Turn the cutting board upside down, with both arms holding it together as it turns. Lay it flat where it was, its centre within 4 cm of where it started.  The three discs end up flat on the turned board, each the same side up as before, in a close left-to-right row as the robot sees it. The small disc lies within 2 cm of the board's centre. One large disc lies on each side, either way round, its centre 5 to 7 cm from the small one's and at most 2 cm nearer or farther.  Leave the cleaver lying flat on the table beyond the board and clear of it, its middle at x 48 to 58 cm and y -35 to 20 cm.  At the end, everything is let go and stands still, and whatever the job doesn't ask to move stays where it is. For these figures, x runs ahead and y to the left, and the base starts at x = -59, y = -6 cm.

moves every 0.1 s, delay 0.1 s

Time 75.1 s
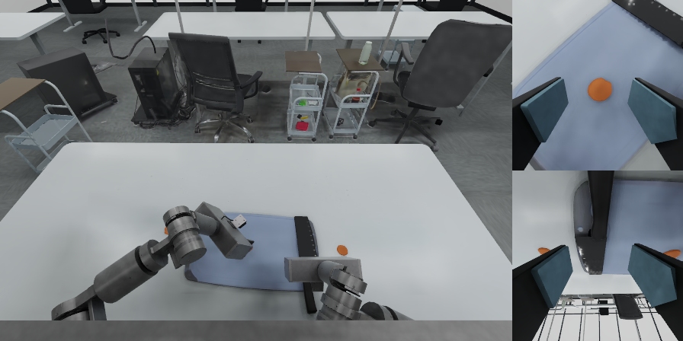C546 R534664318500589546400500499058e582632259 L489665339538587533564501423063e417627277 E500547

R499502500e506498511 L502502499
R500502501 L501502500
R500502500 L500503500
R500502500 L500503500
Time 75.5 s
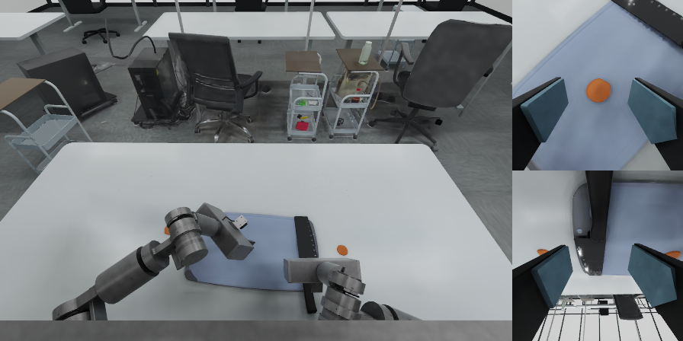C546 R534665318500589546400500499058e584631261 L489666339538587533564501423063e417627277 E500547

R500502500 L500503500
R500503500e505499507 L500503500
R500503500e506498509 L500503500
R501502501 L499503500
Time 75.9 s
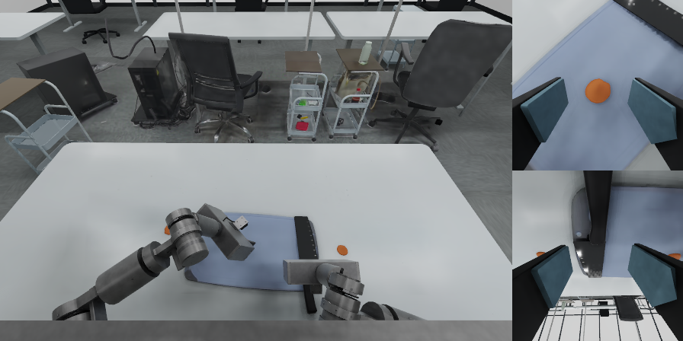C546 R534666317500589545400500499058e585631262 L489666339538587533564501423063e417627277 E500547

L499502500
hold
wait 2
R500507500 L502506501
R500513500 L503512502
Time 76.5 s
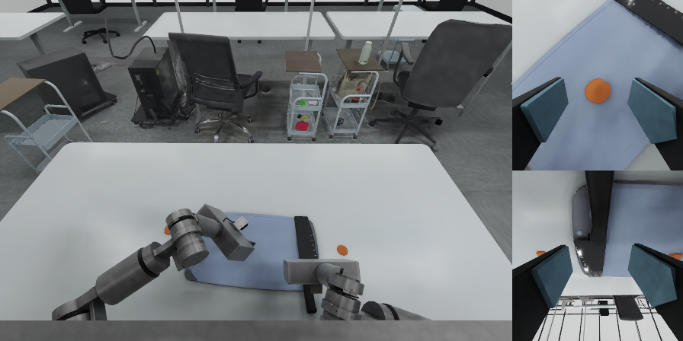C546 R534666318500589546400500499058e586631263 L490667339538586533564501424063e417627277 E500547

R501515500 L503514502
R501515500 L503514503
R500514500 L503513503
R500514499 L503513503
